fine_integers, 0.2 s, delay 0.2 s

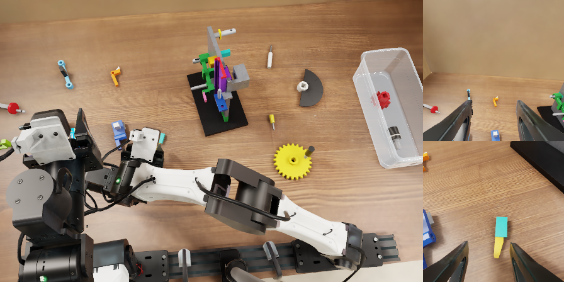R 292 185 48, 80 -16 -58, -26 -96 -10, 41. L 228 271 363, 98 10 -14, 10 -100 1, 43. Camera -41 47 891, 37 -2 -93, -8 -100 -1
29224,18455,4802,27289,-4370,14152,4123,22782,27132,36283,-23297,-1208,-20154,4298

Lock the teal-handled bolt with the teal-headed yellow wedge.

29356,17663,3103,25767,-4100,14848,4174,22793,27124,36278,-23308,-1204,-20146,4390
